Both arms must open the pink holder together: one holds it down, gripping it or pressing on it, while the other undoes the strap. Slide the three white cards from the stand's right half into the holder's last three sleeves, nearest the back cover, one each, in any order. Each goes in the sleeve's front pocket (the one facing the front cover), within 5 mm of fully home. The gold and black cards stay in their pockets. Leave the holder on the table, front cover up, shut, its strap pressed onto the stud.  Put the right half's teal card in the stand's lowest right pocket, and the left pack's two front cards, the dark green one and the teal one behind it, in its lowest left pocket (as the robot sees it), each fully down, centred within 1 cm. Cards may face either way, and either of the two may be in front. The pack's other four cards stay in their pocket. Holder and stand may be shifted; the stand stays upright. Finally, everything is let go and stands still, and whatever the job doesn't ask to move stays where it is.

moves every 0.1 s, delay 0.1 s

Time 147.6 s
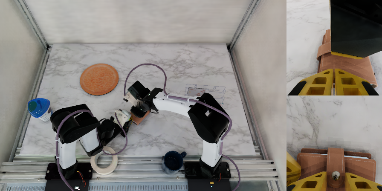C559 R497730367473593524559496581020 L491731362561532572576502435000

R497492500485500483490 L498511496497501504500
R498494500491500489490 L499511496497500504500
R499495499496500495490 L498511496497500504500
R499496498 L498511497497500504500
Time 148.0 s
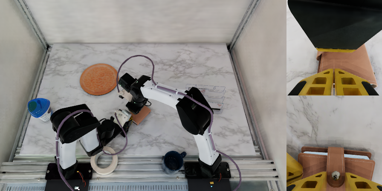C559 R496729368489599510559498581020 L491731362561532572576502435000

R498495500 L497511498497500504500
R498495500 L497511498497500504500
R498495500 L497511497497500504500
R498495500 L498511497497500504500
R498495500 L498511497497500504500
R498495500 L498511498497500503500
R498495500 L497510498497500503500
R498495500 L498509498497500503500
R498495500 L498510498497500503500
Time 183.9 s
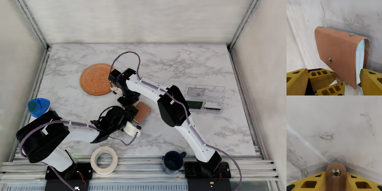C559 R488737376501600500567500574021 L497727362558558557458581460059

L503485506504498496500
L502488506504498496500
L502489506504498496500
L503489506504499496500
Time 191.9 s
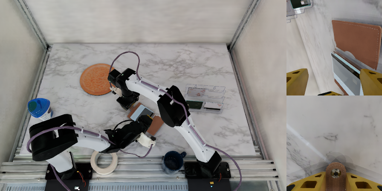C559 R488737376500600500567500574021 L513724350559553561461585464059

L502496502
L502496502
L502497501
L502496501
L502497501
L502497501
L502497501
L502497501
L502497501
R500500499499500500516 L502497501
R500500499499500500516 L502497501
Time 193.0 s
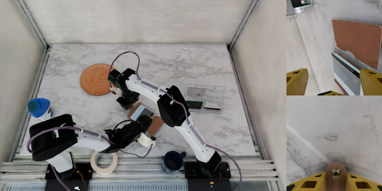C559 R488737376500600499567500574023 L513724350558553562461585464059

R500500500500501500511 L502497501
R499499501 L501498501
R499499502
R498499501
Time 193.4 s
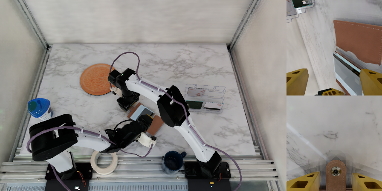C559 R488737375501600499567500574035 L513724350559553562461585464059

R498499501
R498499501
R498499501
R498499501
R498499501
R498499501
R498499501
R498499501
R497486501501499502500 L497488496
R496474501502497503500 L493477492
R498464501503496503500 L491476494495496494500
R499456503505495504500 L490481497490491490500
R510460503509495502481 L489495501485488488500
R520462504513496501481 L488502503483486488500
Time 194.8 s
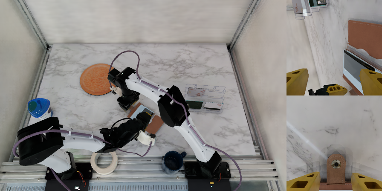C559 R489735375502600498566500575031 L512716349561549562471587460059

R525466506515497500480 L489500504482485486500
R522471512518497501487 L489498506482485484500
R512483516516498503481 L489498507482485483500
R507492516513498504481 L490498506482485483500
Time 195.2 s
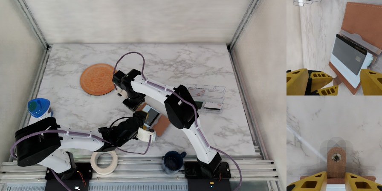C559 R498732372507600504563492577020 L510716351559550563489583445059

R499490517511499506481 L491499504481485482500
R497485516509499506490 L491500503481486482500
R497485516509499505490 L491501503481486482500
R498485515508499504490 L490502503481486482500
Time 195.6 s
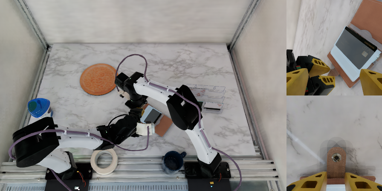C559 R499733372507600507563490577020 L507715354557550565513573433059

R498485515508499504490 L492503500485491487500
R498485515508499504490 L494504498490495492500
R498485514507499503490 L494506497493497497500
R498486511506500503490 L493506497495499500500
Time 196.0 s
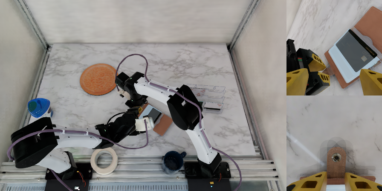C559 R500733373506599510563489577020 L507714355558549565529563427059

R497489505503499502490 L494506497496500501500
R496492499 L494506497497500501500
R497496496 L495505497
R498497496 L495506497
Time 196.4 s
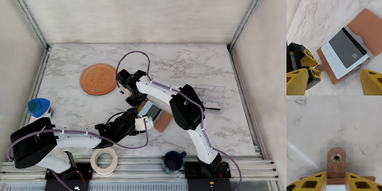C559 R499730377503599515563486577020 L506714355558550565530561426059

R498497496 L496506497
R499497497 L497504498
R499497497
R499498497
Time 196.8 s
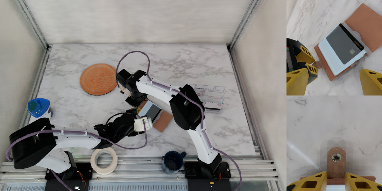C559 R499730377503599515563486577020 L505716354557552564529560425059

R500500497
R500501497
R499501498
hold
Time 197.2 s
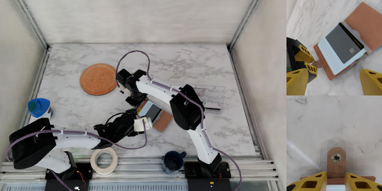C559 R499730377504599515563486577020 L505716354557552564529560425059

hold
L492499490
L484499479
L482500477497497497500
L485502481494493494500
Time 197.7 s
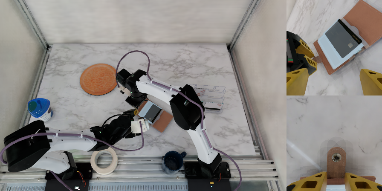C559 R499730376504599514563487577020 L502715351559551563529559425059

L487506490491487491500
L487509494488483489500
R493500495499499502490 L488508496487482487500
R486501489497497503490 L488506498487481485500
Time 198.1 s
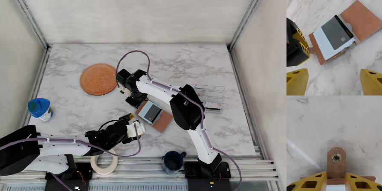C559 R499730376503599514563487577020 L498717347558551563541548423059

R480501485495495504490 L488505498487481484500
R476501481494494504490 L489505498487480484500
R477504480493494504490 L490504498488480484500
R479509479492493503490 L489504498488480484500
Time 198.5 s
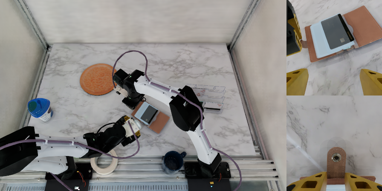C559 R493727373497599512560492579020 L495719345556552565560530425059

R481515481492494501490 L488505498488480484500
R481517485492494500490 L487505499488480483500
R487521489493496499490 L490504500492485488500
R491527493494497497490 L490503500492485489500
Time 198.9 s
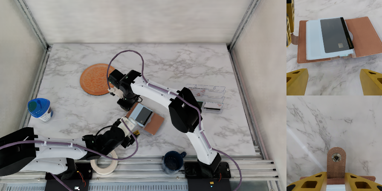C559 R487724369491599509557498582020 L493720344553552567574509434059

R494530495494498495490 L492502499493486488500
R493528497495498496490 L492501499494487490500
R494529496496498496490 L491503499494487491505
R498529494496499496490 L492502500495487490505
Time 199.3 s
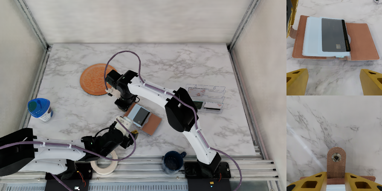C559 R484726370491599507556500583020 L491721344552551568582495442060

R498530495496499496490 L490503500495487490500
R499529496496499496490 L491503500497490493500
R499528496497499496490 L492500501496488491500
R498525497497499497490 L493499501495486488500
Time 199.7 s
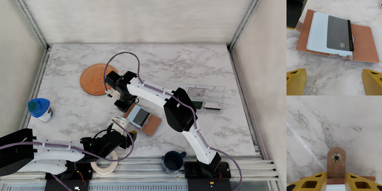C559 R484728369492599506555500583020 L489723343550552570586484451064

R498524497497499497490 L493499501495488490500
R498524497497499497490 L494500501498491494500
R498524497497499497490 L495500501500494498500
R498520497498499498490 L495501501501495500500
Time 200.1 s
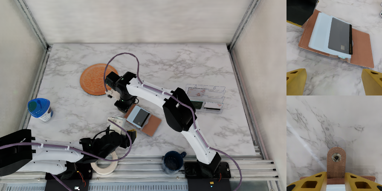C559 R484730369493600505555500583020 L488722343549551571587472459064

R497511499 L496501501502496501500
R498505500 L496501502502497502500
R499504499 L496501502502498502500
R500504499 L497502502
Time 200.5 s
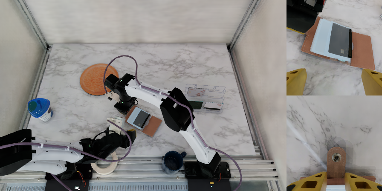C559 R484733368495600503555500584020 L488722343548550572588471461064

R500504499 L498502500
R500504499
R500504499
R500503499
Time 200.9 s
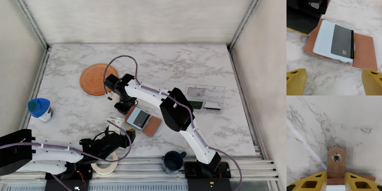C559 R484733368495600503555500584020 L487722343547549573588472462064

R500502499
R500502499
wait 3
R501501499499500500519
R501501499499500500519
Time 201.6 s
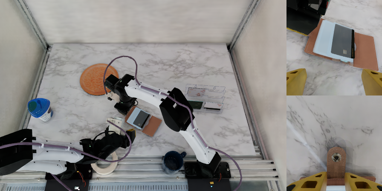C559 R484734368495600503555500584021 L487722343546550573589473462064

R501501499499500500516
R502498500
R503496501
R503496502
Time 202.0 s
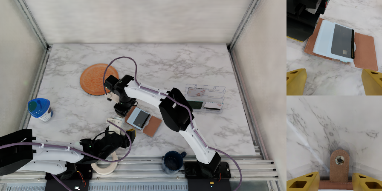C559 R483735368493600502555502584037 L487722343546550573589473462064

R503496501
R503496501
R503496501
R503497501
R503497501
R503497501
R502497501
R502497502
R501497502
R500497502
R500497502
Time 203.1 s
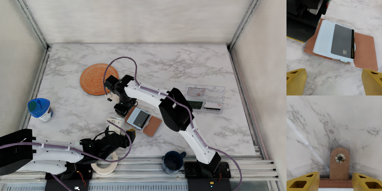C559 R483735367494600502555502584037 L487722343546550573589473462064

R499497502
R499497502
R499497502
R499497502
R499497501
R499497501
R499497501
R499497502
R499497501
R499497501
R499497501
R499497501
R499497501
R499497501
R498490501
R498483501
R499477500
R503476498
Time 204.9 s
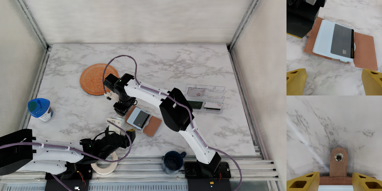C559 R482732368493600503554501584037 L487723343547550573588473462064

R508475495500500499500
R510475493500500500500
R509482494
R506491495
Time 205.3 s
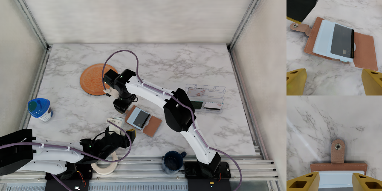C559 R483723368491599505554501584037 L487723343547550573588473462064

R505503495
R505509496497500497500
R505509496498500497500
R504509496498500497500
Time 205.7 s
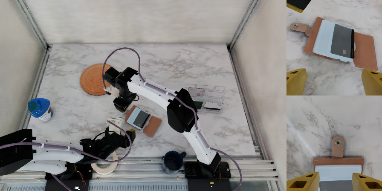C559 R483720368490599505554501584037 L487723343547550573588473462064

R503509497498500497500
R504509498498500498500
R503508498
R502508498
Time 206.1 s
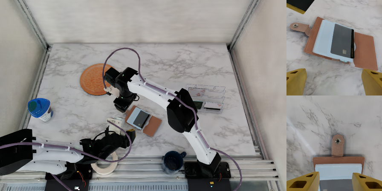C559 R484721367491599505554501584037 L487723343547550573588473462064

R500505499
R499504500
R499504500
R499503501
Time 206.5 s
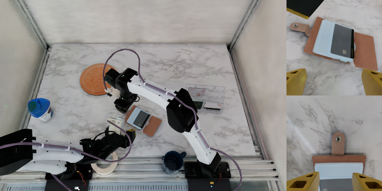C559 R485722367492600504554501584037 L487723343547550573588473462064

R499503501
R498503501
R498503500
R498502501
R499502501
R499502501
R499502501
R499502500
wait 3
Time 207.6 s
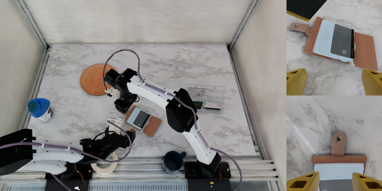C559 R485723367493600503554501584037 L487723343547550573588473462064

hold
R507503506504500497481 L503500506500499500500
R513506512507500495481 L505500512
R519510515509499492472 L509498518500498500500
R520509518511499492481 L514490522501498496500
